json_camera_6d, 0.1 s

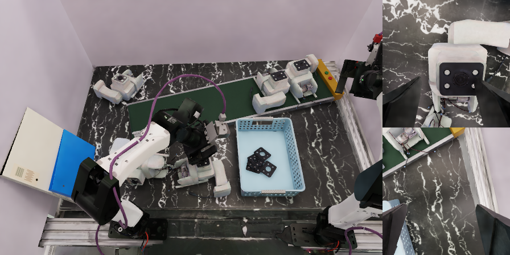R 523 -118 871, 23 -20 95, 96 21 -19, 89. L 34 86 931, 58 34 74, 23 81 -54, 66. Camera 968, -5 -52 -85
{"right": {"position": [0.523, -0.118, 0.871], "rotation": [0.160, -0.957, -0.241, 0.960, 0.208, -0.187], "gripper": 0.089}, "left": {"position": [0.034, 0.086, 0.931], "rotation": [0.786, -0.481, -0.389, 0.225, 0.808, -0.544], "gripper": 0.066}}

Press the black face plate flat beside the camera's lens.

{"right": {"position": [0.523, -0.118, 0.871], "rotation": [0.161, -0.958, -0.239, 0.960, 0.208, -0.187], "gripper": 0.089}, "left": {"position": [0.030, 0.094, 0.937], "rotation": [0.801, -0.475, -0.363, 0.226, 0.803, -0.552], "gripper": 0.066}}
